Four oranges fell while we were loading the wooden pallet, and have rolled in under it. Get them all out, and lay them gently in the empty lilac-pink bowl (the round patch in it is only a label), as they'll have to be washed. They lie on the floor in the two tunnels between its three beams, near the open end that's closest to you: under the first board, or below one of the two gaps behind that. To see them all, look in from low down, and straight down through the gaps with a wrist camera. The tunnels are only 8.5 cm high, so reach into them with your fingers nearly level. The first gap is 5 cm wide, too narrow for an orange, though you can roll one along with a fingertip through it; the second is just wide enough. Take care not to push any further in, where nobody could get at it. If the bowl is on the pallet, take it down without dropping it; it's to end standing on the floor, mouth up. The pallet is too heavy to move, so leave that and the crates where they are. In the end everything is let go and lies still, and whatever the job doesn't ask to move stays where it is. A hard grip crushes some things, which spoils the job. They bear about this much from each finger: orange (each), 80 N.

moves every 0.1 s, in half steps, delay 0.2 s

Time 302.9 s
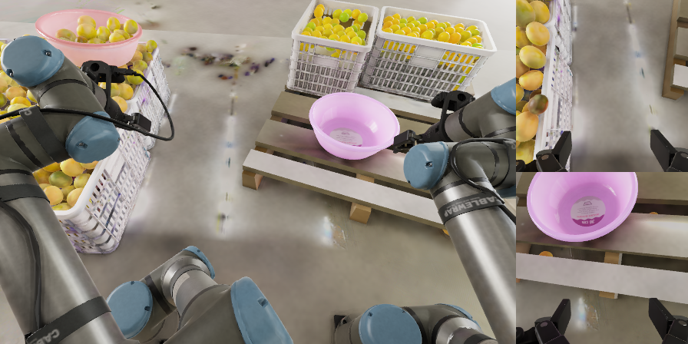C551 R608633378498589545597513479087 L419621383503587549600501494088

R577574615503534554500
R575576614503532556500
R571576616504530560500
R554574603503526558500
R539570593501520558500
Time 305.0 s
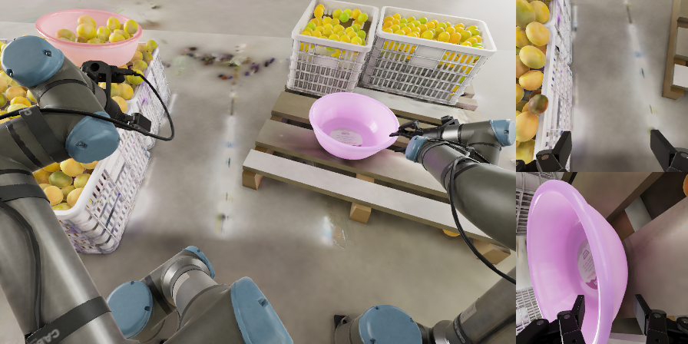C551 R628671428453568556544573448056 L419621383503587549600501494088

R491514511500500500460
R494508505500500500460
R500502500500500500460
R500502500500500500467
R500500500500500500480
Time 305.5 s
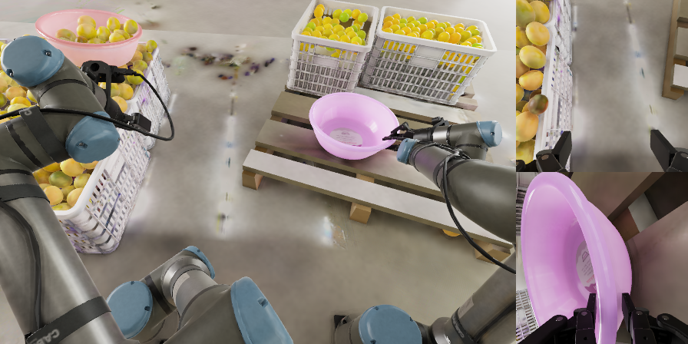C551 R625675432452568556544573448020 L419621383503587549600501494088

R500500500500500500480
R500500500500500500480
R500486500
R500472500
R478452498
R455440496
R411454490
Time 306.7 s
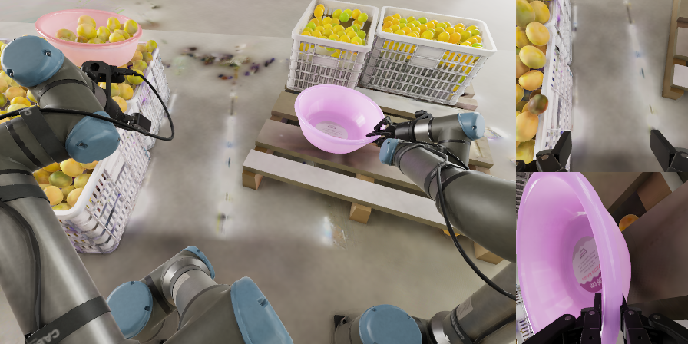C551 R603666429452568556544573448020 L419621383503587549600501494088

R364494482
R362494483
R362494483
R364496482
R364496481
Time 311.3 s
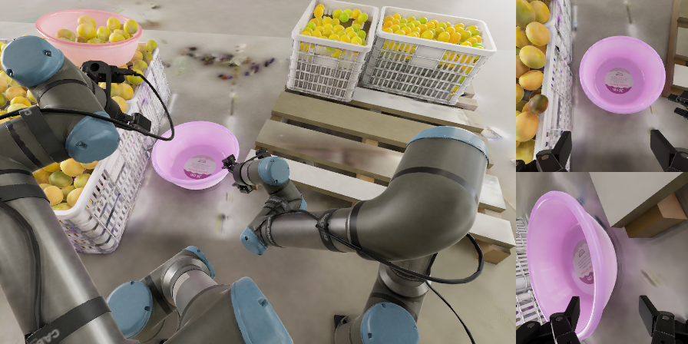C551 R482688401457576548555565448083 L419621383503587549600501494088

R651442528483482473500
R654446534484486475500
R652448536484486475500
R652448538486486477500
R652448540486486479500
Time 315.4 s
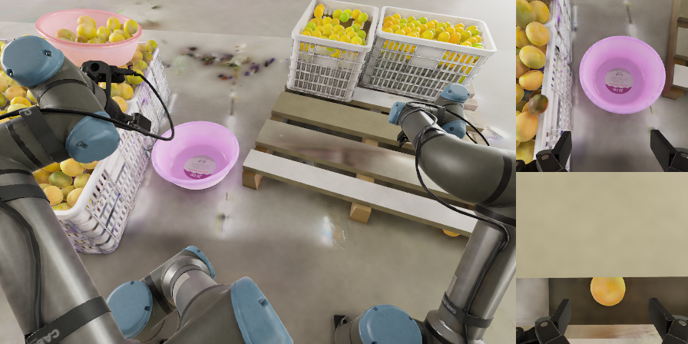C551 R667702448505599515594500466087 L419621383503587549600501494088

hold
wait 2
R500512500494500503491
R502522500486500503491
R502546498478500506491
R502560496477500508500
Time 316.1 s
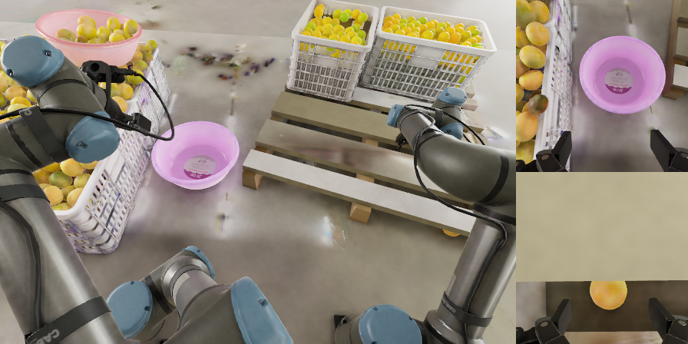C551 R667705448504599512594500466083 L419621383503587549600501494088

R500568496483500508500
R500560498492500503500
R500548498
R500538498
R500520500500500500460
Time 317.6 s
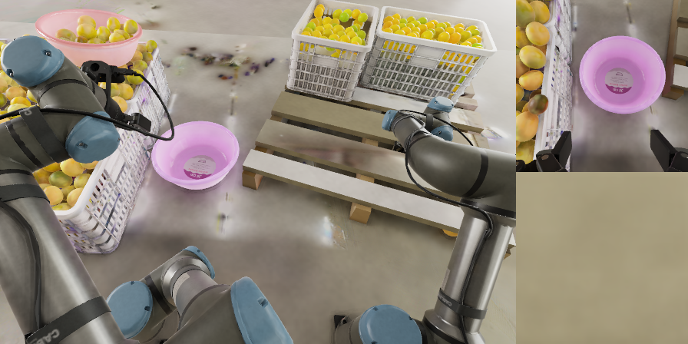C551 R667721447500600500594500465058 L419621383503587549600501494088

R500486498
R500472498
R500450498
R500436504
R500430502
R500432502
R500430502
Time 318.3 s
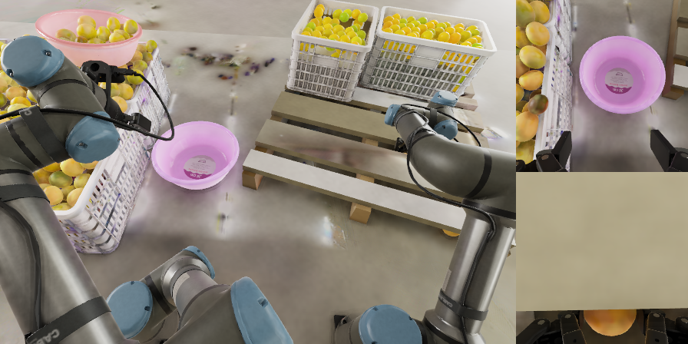C551 R667713446500600499594499465057 L419621383503587549600501494088

R500430502
R500426502
R500420502
R490400501504496500490
R482384500506490497490
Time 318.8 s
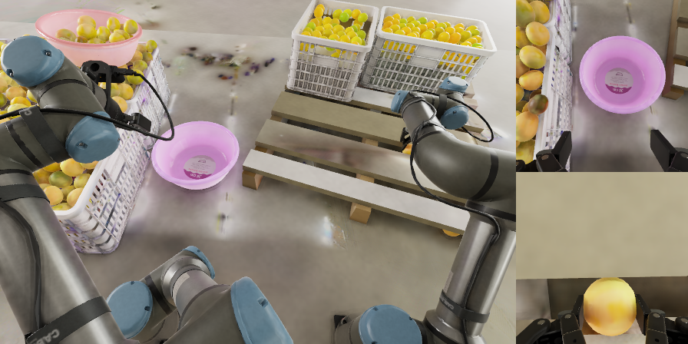C551 R667700447500600499594499465057 L419621383503587549600501494088

R439384496508484495490
R403396493507480493490
R358422487506478495490
R344440486504476496490
R330460486500478498490
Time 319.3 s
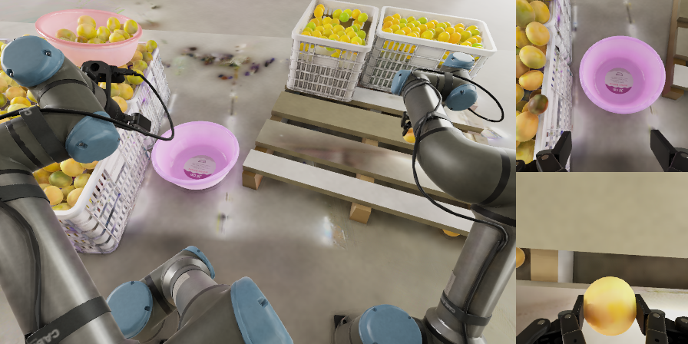C551 R652676445503600503597498477057 L419621383503587549600501494088

R328468484500480498490
R328478484500480500490
R328484482502480500490
R328488482502480500490
R325492480502482502490
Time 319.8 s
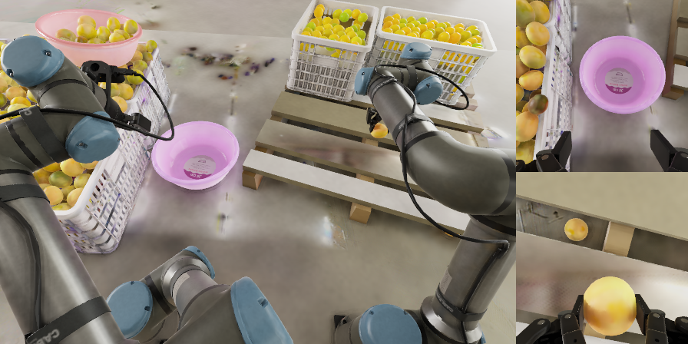C551 R616670442504600504600497492057 L419621383503587549600501494088

R326494482502482502490
R326496482504482502490
R326500482504482500490
R327502480504482502490
R327504480504482502490
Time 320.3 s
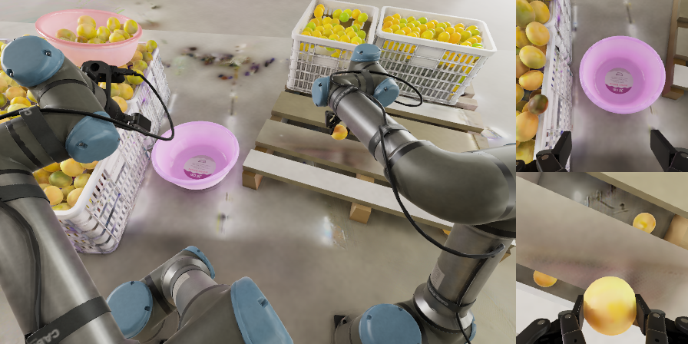C551 R573670438502600506600497509057 L419621383503587549600501494088

R327506478504482502490
R327510478506482501490
R327512480506482501490
R329520478506484501490
R327522480506484501490
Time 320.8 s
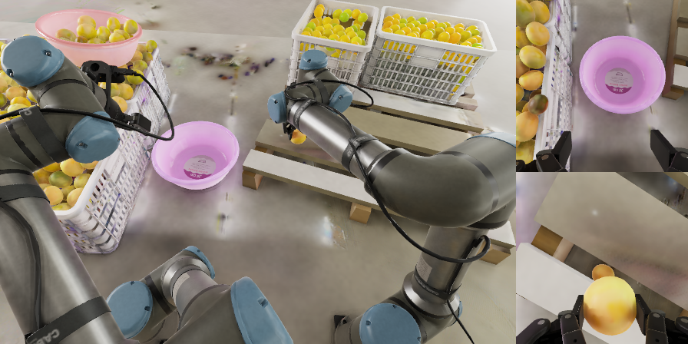C551 R533672433500599510597498523057 L419621383503587549600501494088

R329526480506484503490
R327528480506484503490
R331536479508486503490
R331542479508486503490
R337558479509486505490
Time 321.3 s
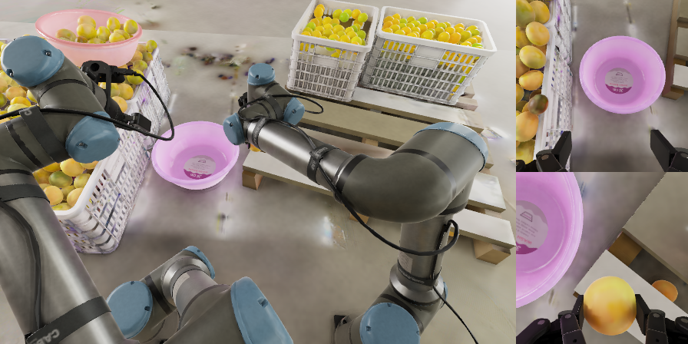C551 R498678429497599515594498534057 L419621383503587549600501494088

R339566479509488505490
R356588481509492507490
R366600484507494507490
R401606493503496506490
R426600499
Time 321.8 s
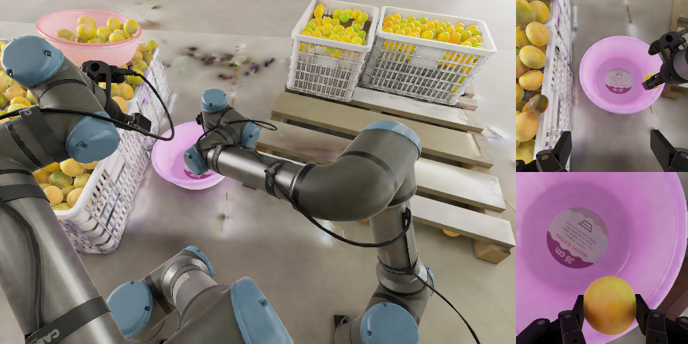C551 R462694424492597521591499542057 L419621383503587549600501494088

R456584506
R468574505
R484552505
R490538505
R494516503502500500517
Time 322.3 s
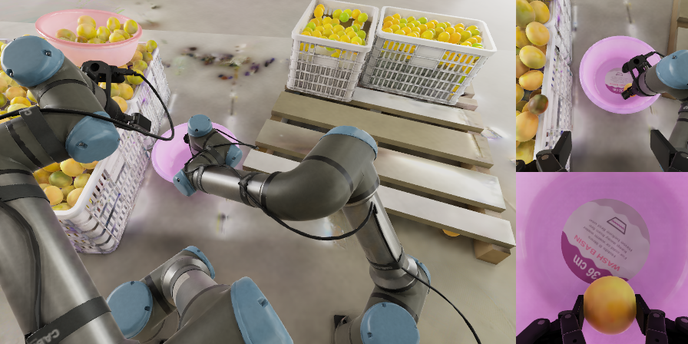C551 R448716424490597521590500544057 L419621383503587549600501494088

R496508502500500500517
R498500500500502500517
R500500500500502500512
hold
hold
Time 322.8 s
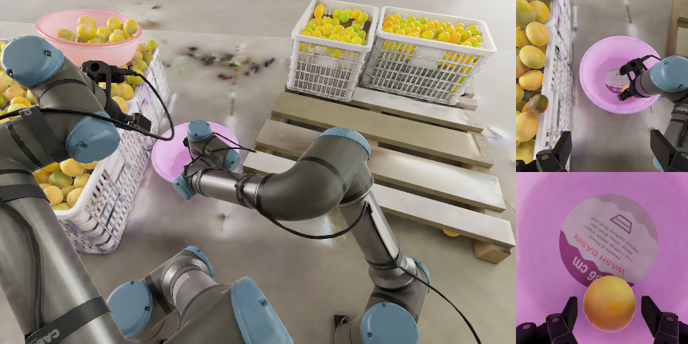C551 R448718424490597521590500543074 L419621383503587549600501494088

hold
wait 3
R500482500
R502468498
R503432494
R505410489
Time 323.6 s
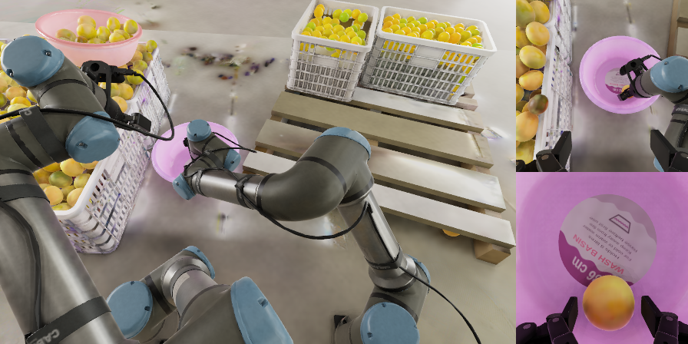C551 R448716424490597522590500543074 L419621383503587549600501494088

R528398497500500498514
R551408507501500494514
R595416525501504490514
R620418537501508490500
R643434545497514490500
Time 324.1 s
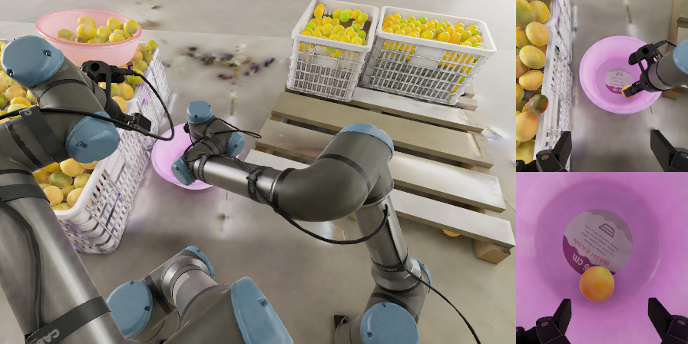C551 R454698424493597522590497543087 L419621383503587549600501494088

R649450544497516492500
R653464544495518494500
R655470546498520496500
R655478546496522496500
R657482546496522498500
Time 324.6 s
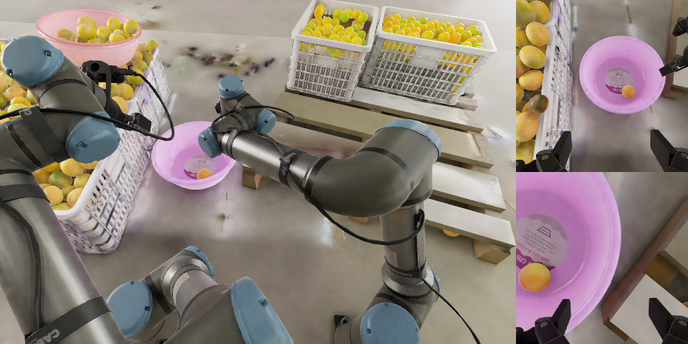C551 R487684434501598521594492532087 L419621383503587549600501494088

R659486546496522498500
R657488544498522498500
R657492544498524498500
R657494544498524500500
R659496546498524500500
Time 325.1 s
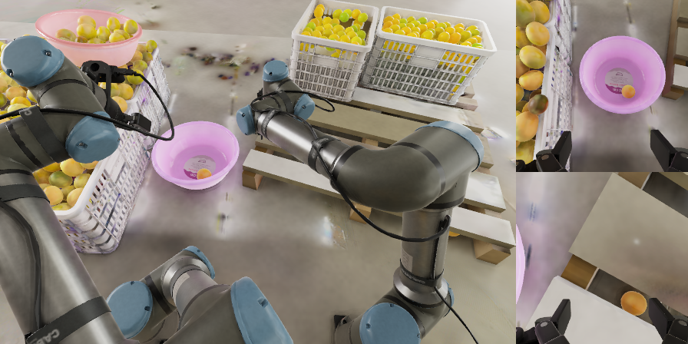C551 R522680444506598517598491515087 L419621383503587549600501494088

R657498546500524500500
R657504546500524500500
R657508546500526500500
R657514546500526500500
R657518546500526500500
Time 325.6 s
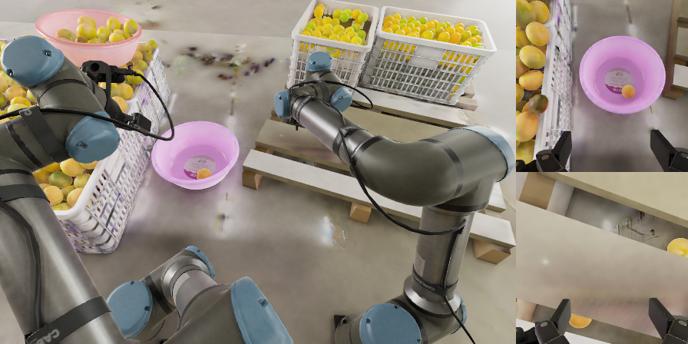C551 R558679454509598516600492496087 L419621383503587549600501494088

R655530546500526500500
R651538546500528502500
R630558540498528502500
R610568538498526502500
R565584526498516500500
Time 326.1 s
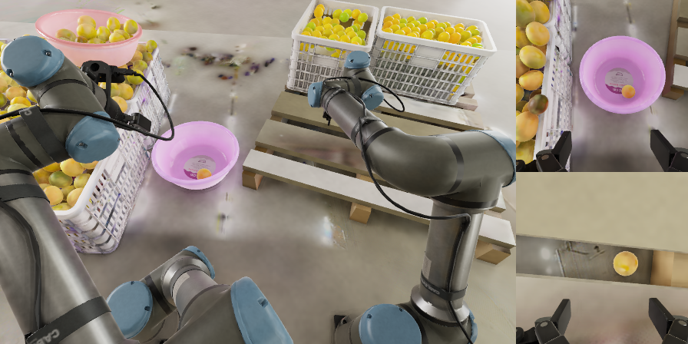C551 R596686466511598514596493472087 L419621383503587549600501494088

R534590519500506500500
R509578509
R509562505
R504532502
R502518500
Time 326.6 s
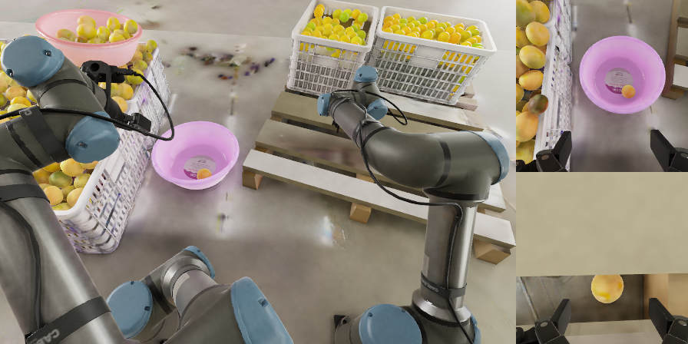C551 R605701470512598513594493466087 L419621383503587549600501494088

R502506500
R502506500
R502506500
R500504500
hold
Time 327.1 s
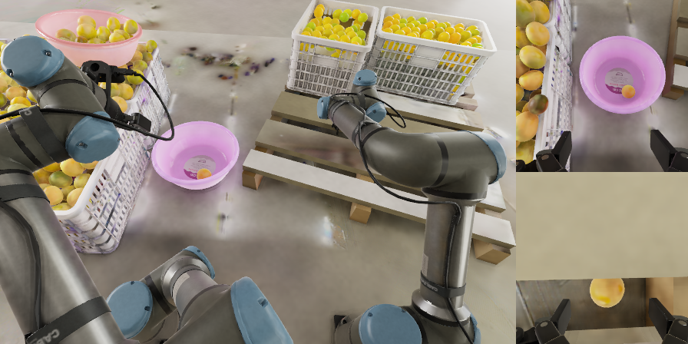C551 R605704470512599512594493466087 L419621383503587549600501494088

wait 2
R500512500492502503490
R500524500486502505490
R502548498479502508491
R504562496477502508500
R504568496482502506500
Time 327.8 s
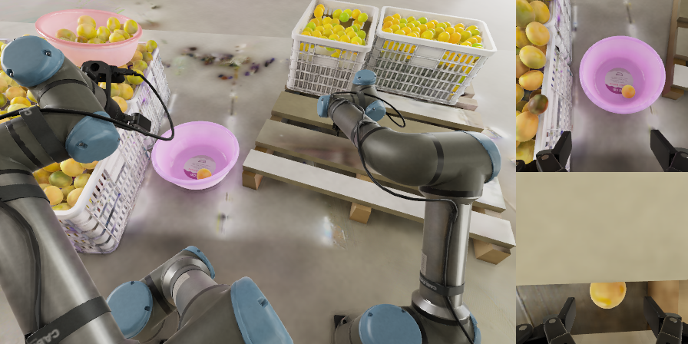C551 R605708470509599505594493466077 L419621383503587549600501494088

R504562498492500503500
R502548498
R504540498
R502522498500500500460
R502512498500500500460
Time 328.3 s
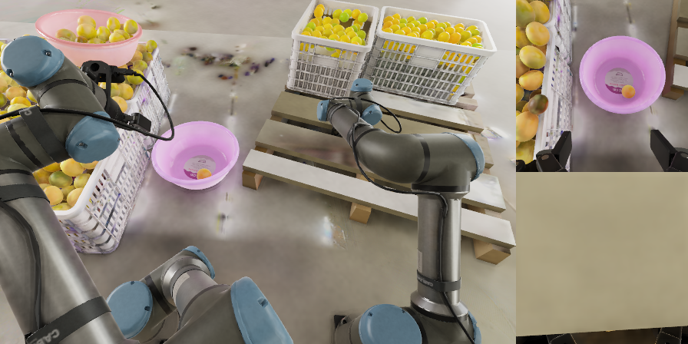C551 R606720470507600498594493466078 L419621383503587549600501494088

R500502498500500500460
R498502498498500500460
R498498496498500500460
R498498496500500500460
R498498496500500500460
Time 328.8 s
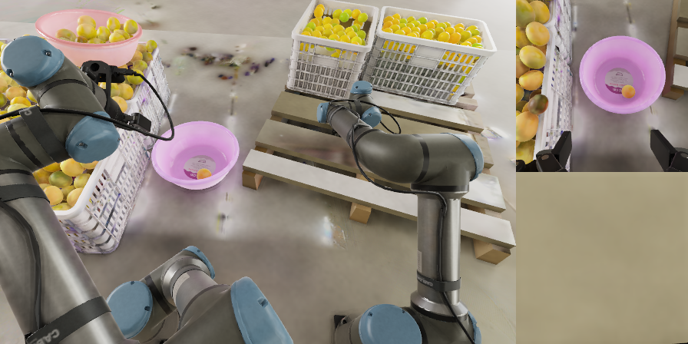C551 R606721469507600497594493466055 L419621383503587549600501494088

hold
hold
hold
hold
R498484500500500504490
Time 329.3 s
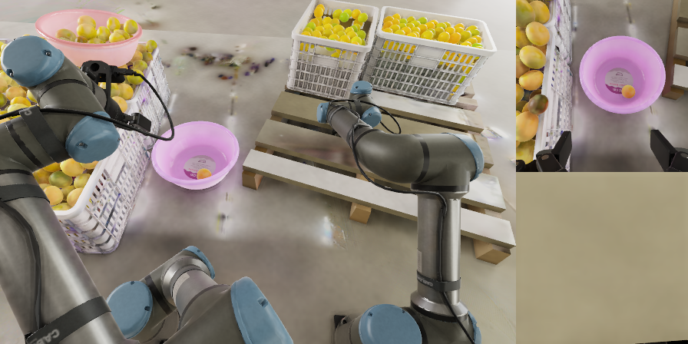C551 R606721469507600497594493466055 L419621383503587549600501494088

R498470500
R500448500503500506490
R502438500
R502432500
R502434502
R502434502
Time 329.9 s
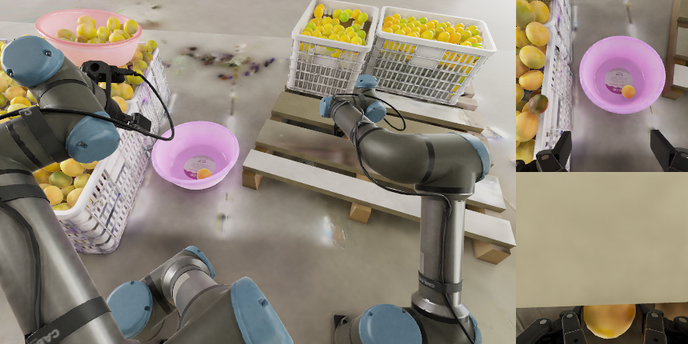C551 R606713469504600498594496466055 L419621383503587549600501494088

R502434502
R502430502
R502424502
R494408501502500500490
R486394499504498500490
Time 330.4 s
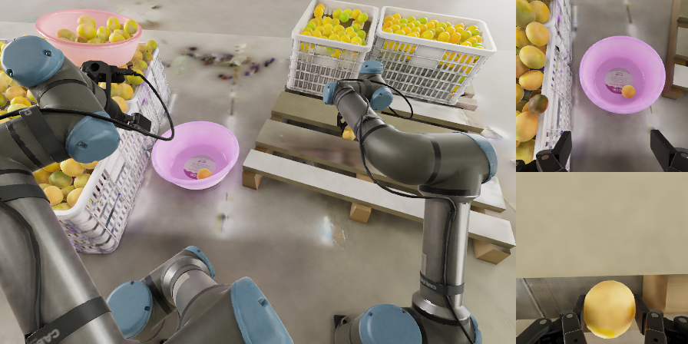C551 R606697469504600498594496466055 L419621383503587549600501494088

R444400497506496497490
R407414495506494497490
R365440492504492498490
R350458490504492498490
R336474491504492498490
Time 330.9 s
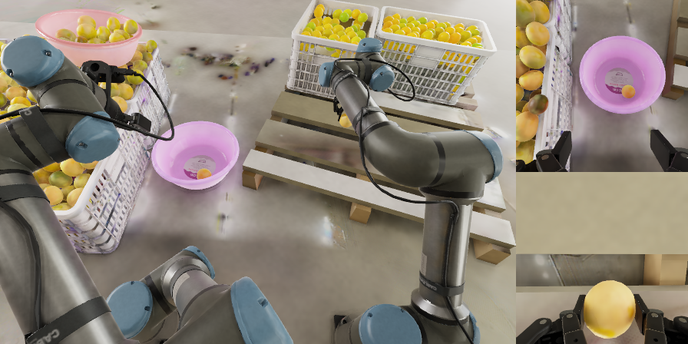C551 R594679468505600501595496468055 L419621383503587549600501494088

R336484489502492500490
R336490489502492500490
R336494487502492500490
R336500489504492500490
R336502489506492501490
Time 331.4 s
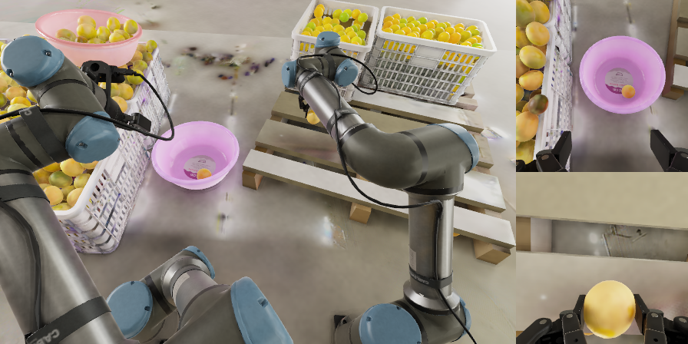C551 R557674466506600503597495475055 L419621383503587549600501494088

R336510489506494501490
R336512489506494501490
R336518489506492499490
R336518491508492499490
R336524489508492499490
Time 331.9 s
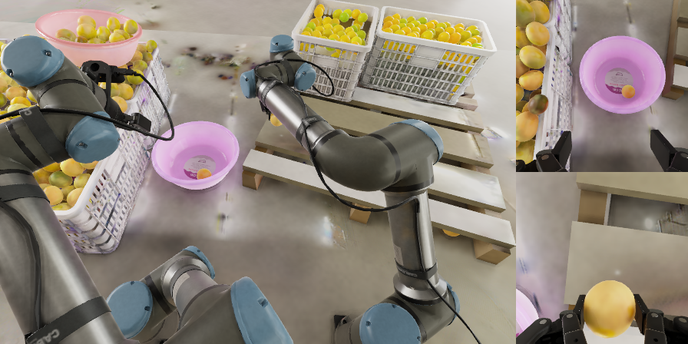C551 R520675463505600507598497480055 L419621383503587549600501494088

R338526491508494501490
R338534491508492501490
R341540493510494501490
R345554492512492501490
R347562494512494501490
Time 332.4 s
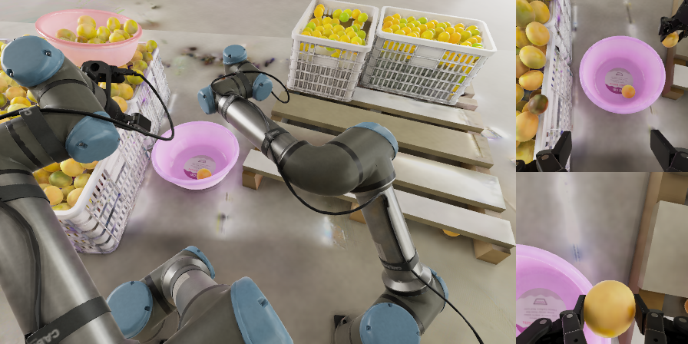C551 R479682460504599514599498487055 L419621383503587549600501494088

R357580499512492501490
R366590504512494501490
R400600507508494501490
R427596509
R461588510
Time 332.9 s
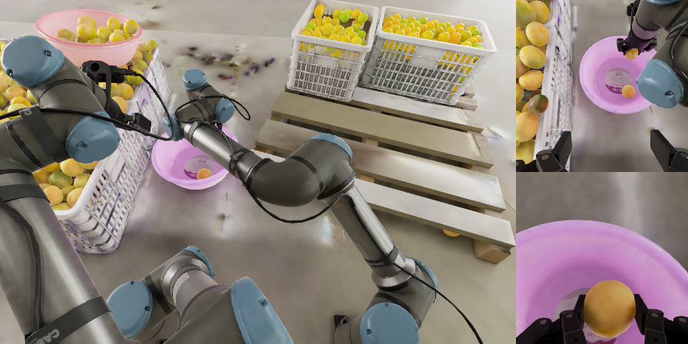C551 R449698460502597523600500491055 L419621383503587549600501494088

R473578509
R489558507
R495544507
R498522504500500500516
R500514502500500500516
